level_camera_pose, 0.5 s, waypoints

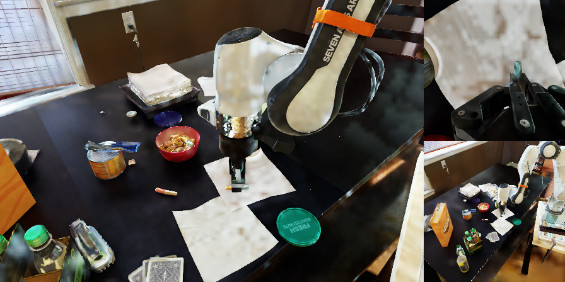R 37 478 450, 1 100 0, -4 0 -100, 9. Camera 493, -3 61 79, 100 4 0
R509619362501600500496500400009

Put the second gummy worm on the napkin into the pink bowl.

R507613364500600500492500400000
